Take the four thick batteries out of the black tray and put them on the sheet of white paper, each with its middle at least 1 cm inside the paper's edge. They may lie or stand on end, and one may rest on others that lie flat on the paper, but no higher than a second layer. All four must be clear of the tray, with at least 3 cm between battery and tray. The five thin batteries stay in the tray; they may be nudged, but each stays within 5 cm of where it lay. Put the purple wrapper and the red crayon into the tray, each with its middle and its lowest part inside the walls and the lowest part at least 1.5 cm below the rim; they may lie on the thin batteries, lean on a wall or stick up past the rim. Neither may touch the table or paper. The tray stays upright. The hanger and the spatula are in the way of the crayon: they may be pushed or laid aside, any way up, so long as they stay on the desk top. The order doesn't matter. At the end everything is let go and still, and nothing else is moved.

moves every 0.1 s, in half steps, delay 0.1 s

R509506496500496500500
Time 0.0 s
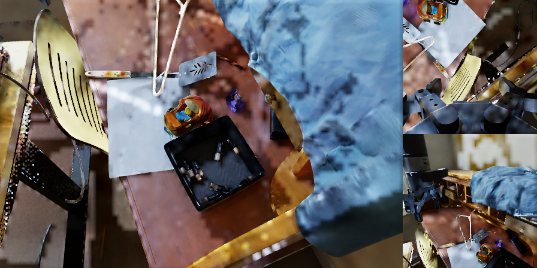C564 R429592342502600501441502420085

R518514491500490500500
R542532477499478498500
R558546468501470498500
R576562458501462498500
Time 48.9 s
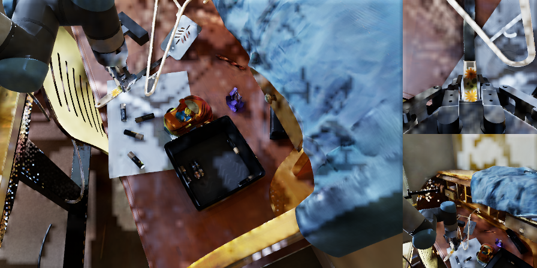C564 R446673370499600500572500430026

R498498501500500500512
R498486501
R501474502
R515456500503500495500
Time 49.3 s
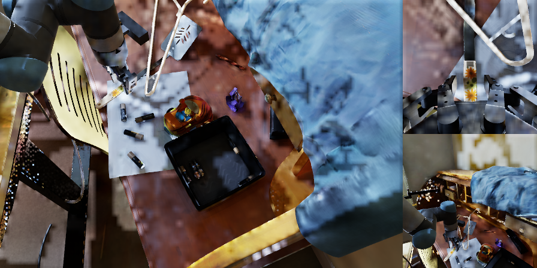C564 R446672370499600500572500430042

R529446499504498491500
R562446492509496477540
R588456490512496468540
R608466487517496463540
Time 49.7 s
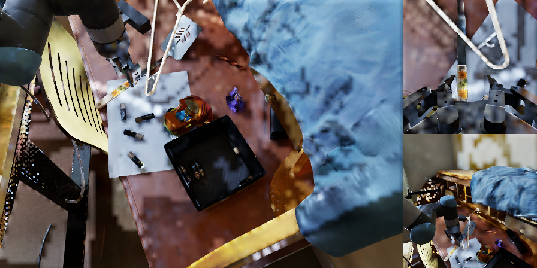C564 R451664370505600502572498431043

R611472488518496464529
R613480483518498466516
R617488482520500466500
R620498477522502472500
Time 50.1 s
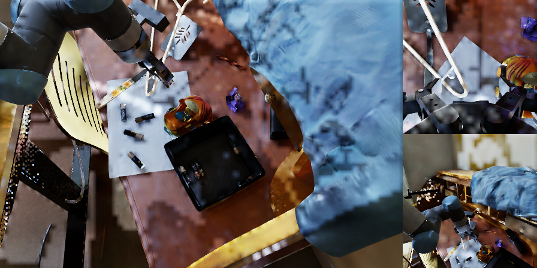C564 R474658367531594515572487431085

R620506475523504476500
R621514471525506483500
R620520469525506485500
R612522471524506490500
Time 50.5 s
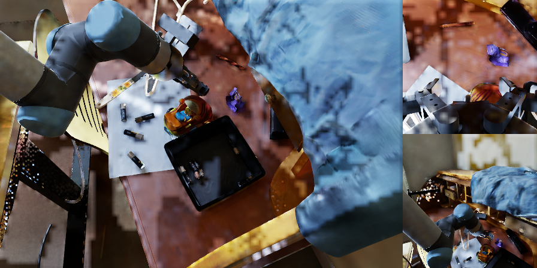C564 R496659362545585527568487428085

R603524473522506490500
R574518481515504496500
R550514485510504497500
R521506493
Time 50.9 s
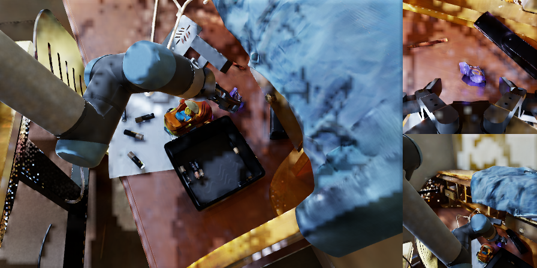C564 R513663358550579535565493424085

R508504498
hold
hold
R508514506
R516526512
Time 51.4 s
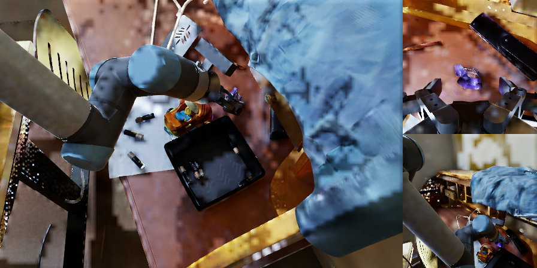C564 R515663357551578536564493424085

R526542522
R532550527502498499500
R527544524
R517530516
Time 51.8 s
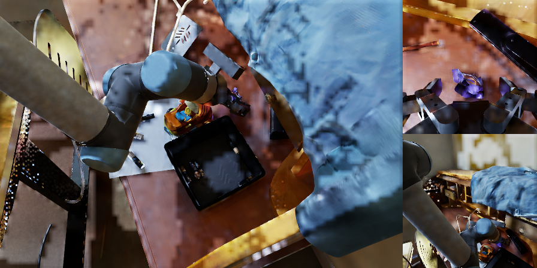C564 R520670361551578536564494424085

R507514511
R502506506
R499502504500500500460
R499500502500500500460
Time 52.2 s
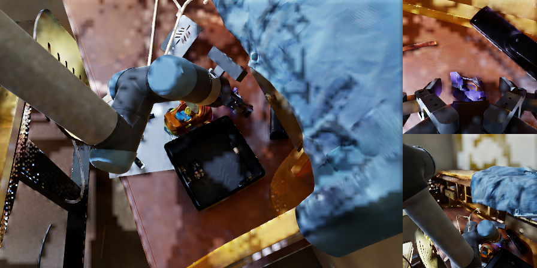C564 R522673362551578537565494424084

R499500502500500500460
R499502502501500502460
R499502504501500502460
R499502502500500500460
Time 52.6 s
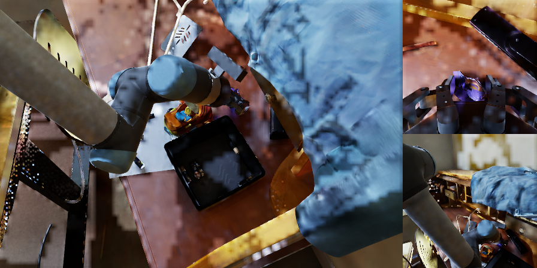C564 R522673362551578537564494424046

R499500502500500500460
R499500502500500500460
hold
hold
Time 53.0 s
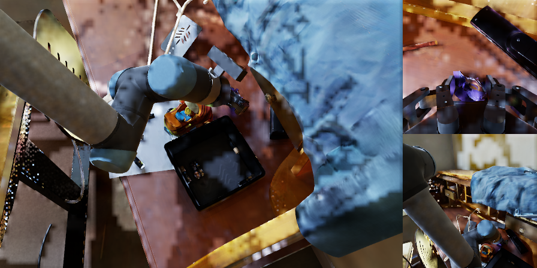C564 R521673362551578537564494424046

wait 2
R495486495
R487474491
R470444471503498495490
R456422451506498490490
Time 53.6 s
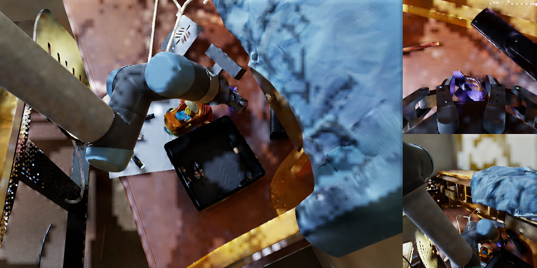C564 R520670361551578537565494424046

R455416415508496490490
R461426390506494492490
R478458367503492497490
R487484361499492502490
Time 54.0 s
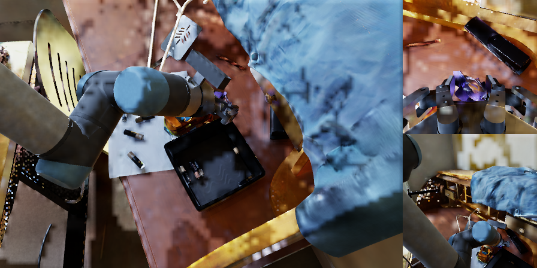C564 R512658346553574542567494426046

R497528377494492508490
R498552395492492508490
R503562441493494504490
R507556471
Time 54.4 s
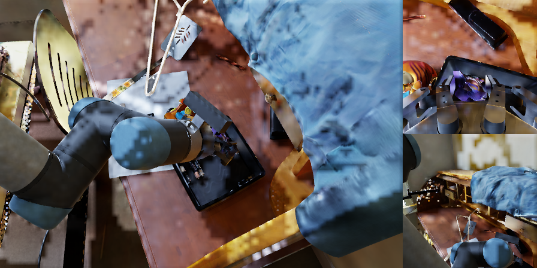C564 R511663326547577542571495430046

R509540496
R508530498
R506514498
R504508499
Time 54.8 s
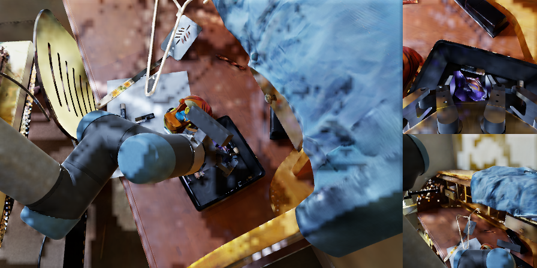C564 R512670324547578542571494430046

hold
hold
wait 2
R502500499500500500520
R500498500500500500520
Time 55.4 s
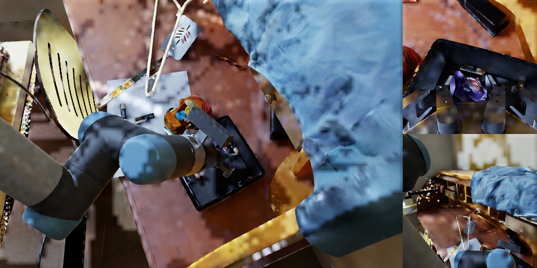C564 R512671324547578542571494430046

R500498500500500500520
R500498500500500500513
R497484497
R494472493
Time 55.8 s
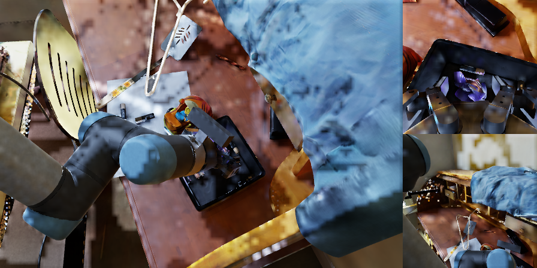C564 R512670324547578542571494430066

R494446502501506502500
R497430513502514501500
R502432549504528501486
R506446579504536499486
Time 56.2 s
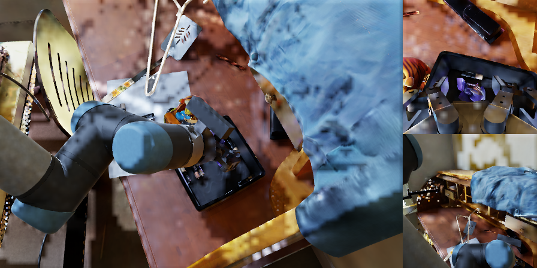C564 R512661326549578540567496426065

R503472609503540497488
R499486616503538495500
R495504623504534493500
R493512624504532493500
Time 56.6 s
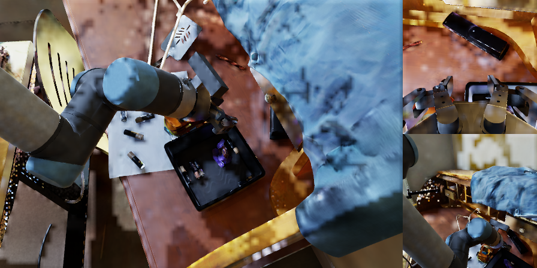C564 R512656344559576528547496412052

R489520625506530490500
R489524625506530490500
R489530625506528490500
R489532625506528490500
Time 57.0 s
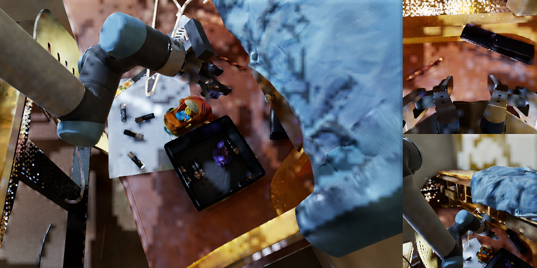C564 R511660367568571518529496404052

R489530617508526490500
R491526610508524490500
R493520578504516493500
R495514553503510495500
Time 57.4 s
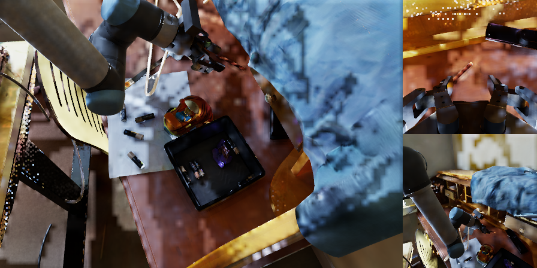C564 R510665388575566509513499401052

R497506521
R501502510
hold
hold
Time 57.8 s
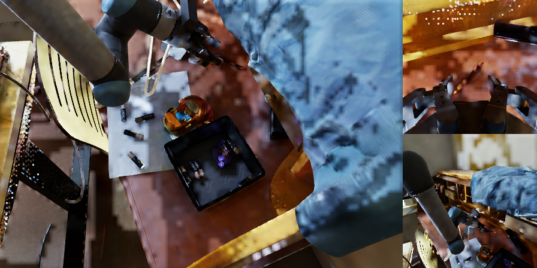C564 R509666392576565508510500401052

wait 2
R510510499499500498500
R522520498500502494500
R539532500500502494500
R548538500
R540532502
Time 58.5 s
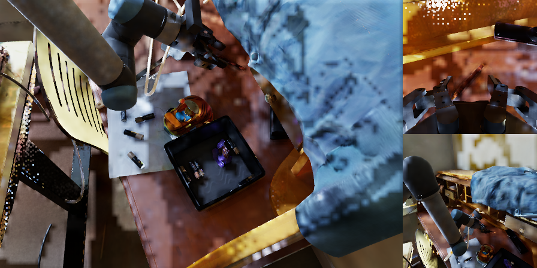C564 R514669393578562507510500400052

R527522499
R512510497
R505506497
R499502496500500500460
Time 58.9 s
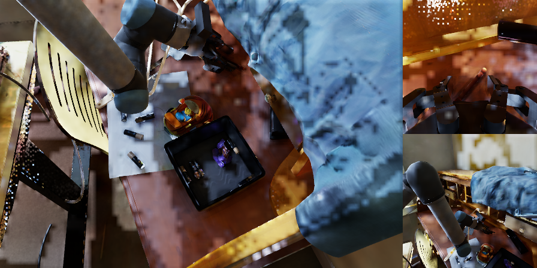C564 R518673393578562507510500400052

R499500496499500498460
R499500498499500498460
R499500498500500500465
R500500500500500500481
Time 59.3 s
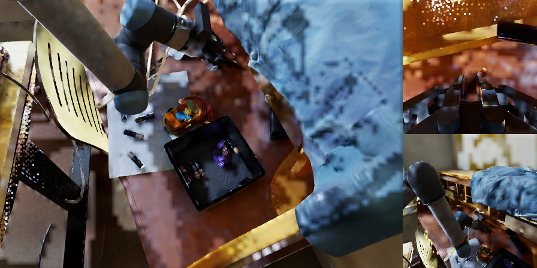C564 R518673393578562507510500400015

R500500500500500500490
R499500498500500500493
R500500500500500500493
R500500500500500500493
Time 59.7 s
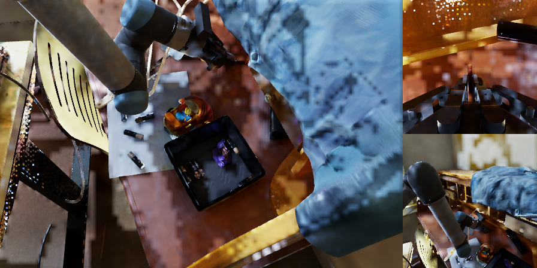C564 R519673393578562507510500400007

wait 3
R490490501
R483480498
R473460474501500502493
R469446452499500504493
R470436415500500506493
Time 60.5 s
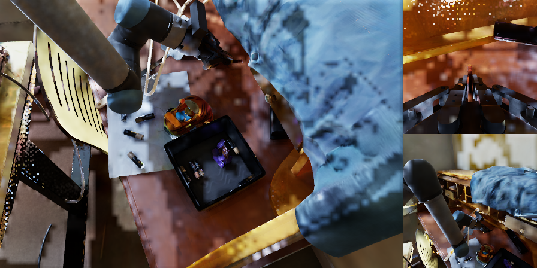C564 R515670390577563507510500400007

R475436395500500508493
R481440377501500510493
R482446375499500511493
R483456370498500509493
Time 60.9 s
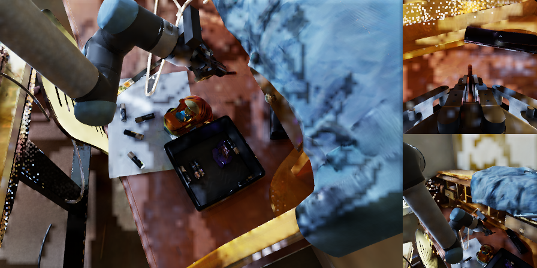C564 R510660371573568507510500400007

R484462368498500509493
R486476365500500506493
R488486365500500506493
R490502364
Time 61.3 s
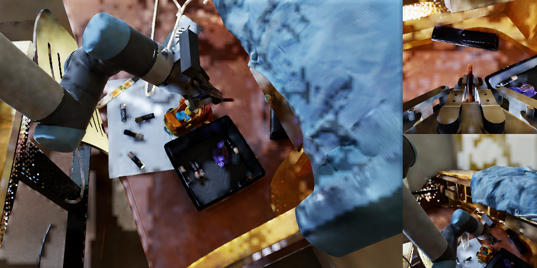C564 R507655347569572507510500400007

R490510366499500504493
R493524368
R493532370
R500538388498500501493
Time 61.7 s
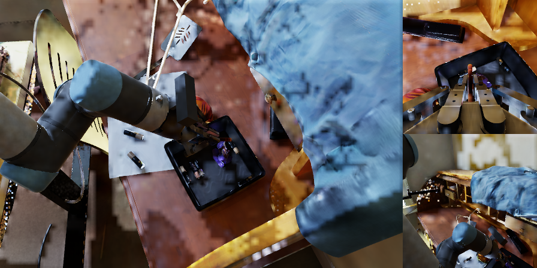C564 R505658322567574507510500400007

R503538408
R508538450
R510538475
R511530495
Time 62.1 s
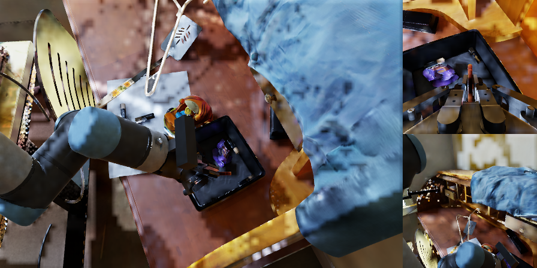C564 R505665308566574506510500400007

R512524497
R508510500
R506504500
hold
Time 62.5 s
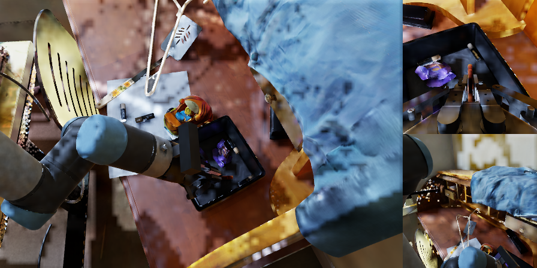C564 R507669308566575506510500400007

hold
hold
hold
hold
R500500500501500502514
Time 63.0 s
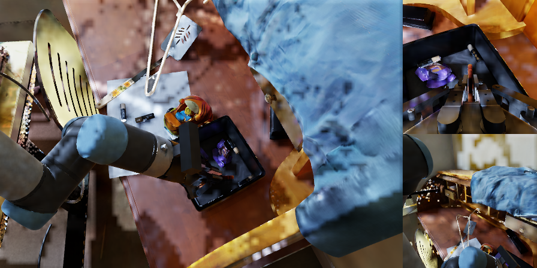C564 R507669308567574506510500400007

R500498500501500502514
R500498500500500500514
R500494500
R496484499
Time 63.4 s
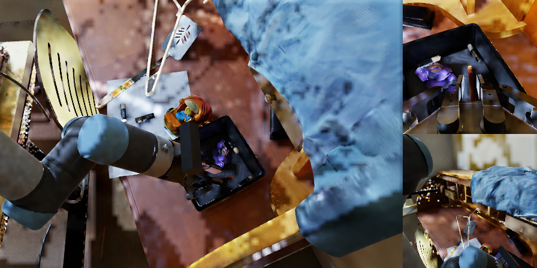C564 R507669308566574506510500400021

R489474499
R474450496500500508500
R462432495500500515500
R444418492497500530540
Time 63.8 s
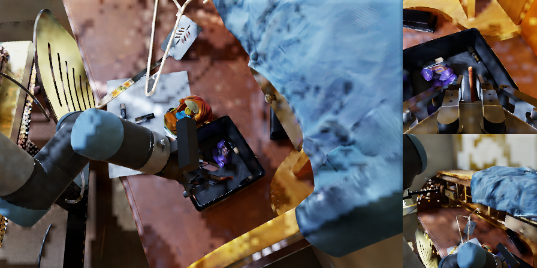C564 R505663308565576506510500400021

R433418488496500540540
R429422487495500545540
R433428488496500540540
R453448494497500530537
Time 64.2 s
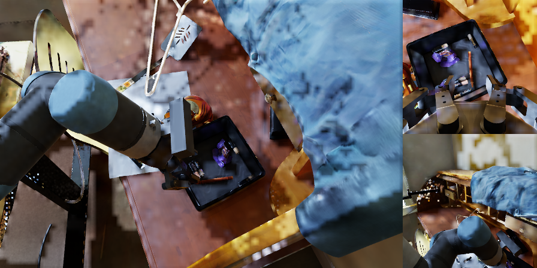C564 R493650306544590505510500400054

R469462493497500519524
R487482497498500509512
R494490500
R500496500
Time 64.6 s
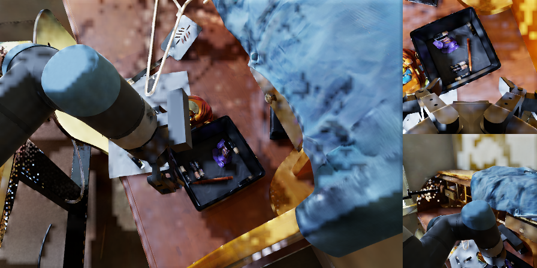C564 R488644305533594503510500400085

R500496500
R500496500
hold
hold
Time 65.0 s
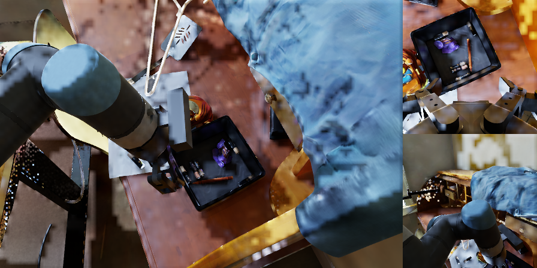C564 R488644305533594503510500400085

hold
hold
hold
hold
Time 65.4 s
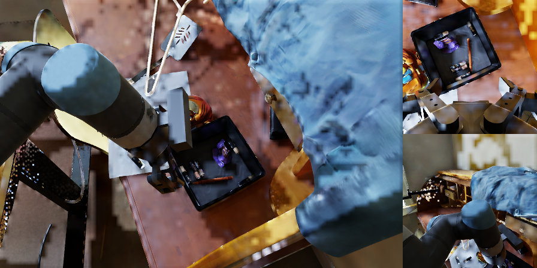C564 R488644305533594503510500400085

hold
hold
hold
hold
